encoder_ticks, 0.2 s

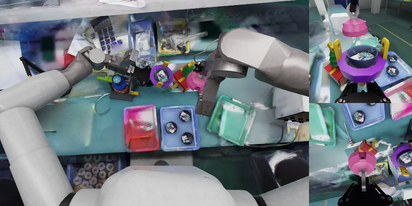R joints 145 34 -134 -113 16 -15 64, 402 -151 303, 31 -4 -95, 25 97 4, 9. L joints -90 34 125 -70 -80 -26 -62, 425 16 178, -24 -90 -36, -97 26 0, 20. Camera 138 3 855, 27 4 -96, 1 -100 -4
3703,2435,528,766,2226,1878,2780,9,1026,2436,3473,1251,1135,1756,1346,20

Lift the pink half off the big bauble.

3691,2454,525,759,2201,1884,2784,0,1026,2436,3473,1251,1135,1756,1346,0
